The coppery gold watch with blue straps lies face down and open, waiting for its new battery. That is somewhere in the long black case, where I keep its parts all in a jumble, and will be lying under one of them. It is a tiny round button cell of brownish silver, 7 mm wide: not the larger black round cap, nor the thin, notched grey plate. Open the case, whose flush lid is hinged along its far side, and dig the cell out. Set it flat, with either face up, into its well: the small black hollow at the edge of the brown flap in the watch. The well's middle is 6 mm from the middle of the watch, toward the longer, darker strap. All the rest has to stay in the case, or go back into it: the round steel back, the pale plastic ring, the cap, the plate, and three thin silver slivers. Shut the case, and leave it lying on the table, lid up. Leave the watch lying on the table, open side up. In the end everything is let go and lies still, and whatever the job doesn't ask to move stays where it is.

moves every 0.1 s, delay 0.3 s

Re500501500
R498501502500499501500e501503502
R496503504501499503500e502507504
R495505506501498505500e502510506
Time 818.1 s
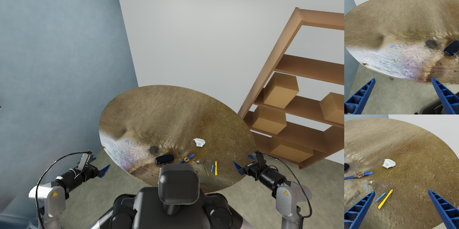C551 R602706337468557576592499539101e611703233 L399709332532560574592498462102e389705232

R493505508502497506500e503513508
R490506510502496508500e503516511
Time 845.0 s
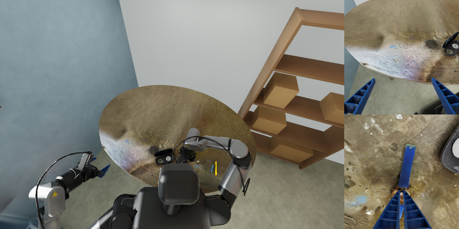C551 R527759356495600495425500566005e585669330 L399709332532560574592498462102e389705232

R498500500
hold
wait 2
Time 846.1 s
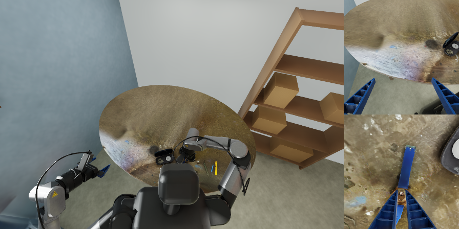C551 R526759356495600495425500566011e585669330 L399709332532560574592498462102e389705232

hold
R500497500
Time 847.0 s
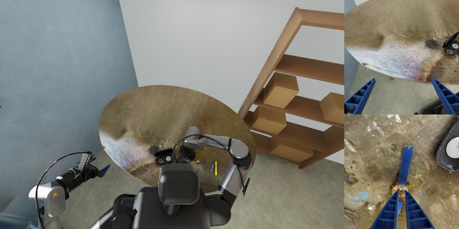C551 R526754357495600495425500566011e584667329 L399709332532560574592498462102e389705232

hold
hold
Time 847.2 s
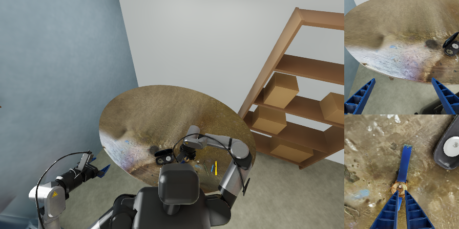C551 R527753357495600495425500566011e584667329 L399709332532560574592498462102e389705232

R497498504499502500495
R493496509499504501495
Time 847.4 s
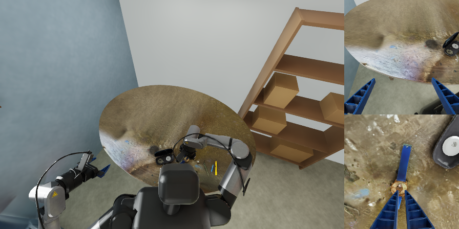C551 R527753357495600494426500567009e584667329 L399709332532560574592498462102e389705232

R481493520499508503495
R473491528498513504500
R466489535497516504500
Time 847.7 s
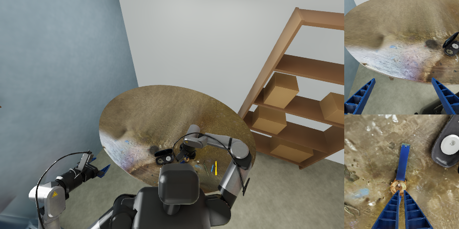C551 R524752360494600494428500570002e582667330 L399709332532560574592498462102e389705232

R463488539496517505500
R459490532496517506500
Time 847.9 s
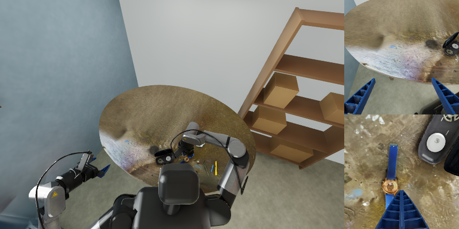C551 R520750365491599494434499575000e578668332 L399709332532560574592498462102e389705232

R458494524496517505500
R454499508497514504500
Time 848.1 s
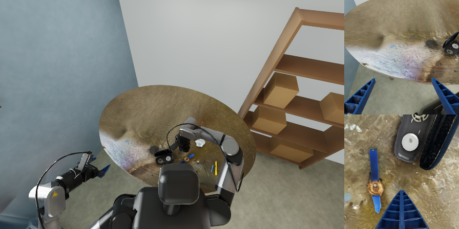C551 R513747373487599492443499582000e571669335 L399709332532560574592498462102e389705232

R451502496498511503500
R453503488498508503500
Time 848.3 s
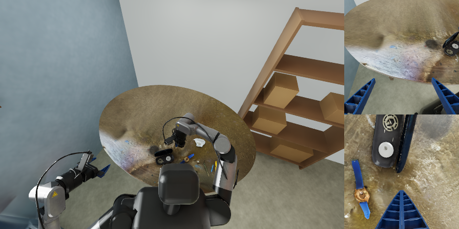C551 R505746379482598492454499589000e563671337 L399709332532560574592498462102e389705232

R457503486499507503500
R475502483499504501500
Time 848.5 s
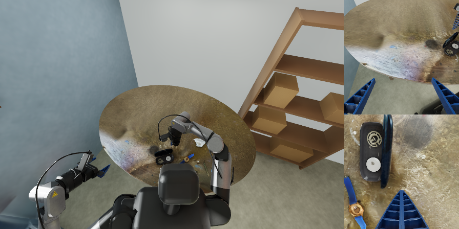C551 R495746378479597492463500593000e556673338 L399709332532560574592498462102e389705232

R490500479499501500500
R501495478
